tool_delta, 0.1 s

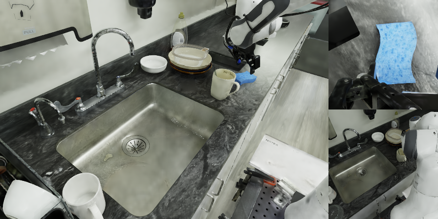R 407 469 886, 30 94 16, 45 2 -90, 87. Camera 542, 3 64 77, 100 -5 0

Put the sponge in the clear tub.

R510490508499500497501
